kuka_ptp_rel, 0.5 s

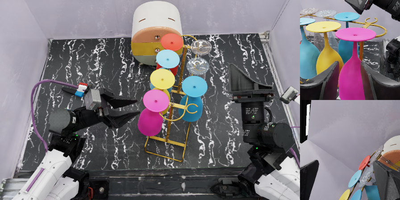R joints 40 31 29 35 35 49, 234 -202 406, 89 1 45, 42 -37 -82, 91. L joints -21 42 28 36 53 -18, 178 86 322, 24 -94 23, -97 -25 0, 36. Camera -173 23 951, 51 2 -86, -1 -100 -3

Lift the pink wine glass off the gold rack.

R: PTP_REL {A1 0.35, A2 0.13, A3 0.13, A4 0.08, A5 0.67, A6 -0.04}
R: GRIP(91.0)
L: PTP_REL {A1 0.10, A2 -0.29, A3 -0.12, A4 -0.12, A5 -0.03, A6 -0.08}
